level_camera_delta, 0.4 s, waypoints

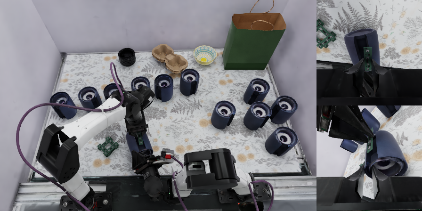R -107 867 335, -31 2 95, 63 76 19, 16. L -100 837 405, 0 98 21, 98 -4 21, 16. Camera 952, -2 84 54, 100 3 0

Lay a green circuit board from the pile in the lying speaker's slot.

R500508504499499496484 L496498502502498502484
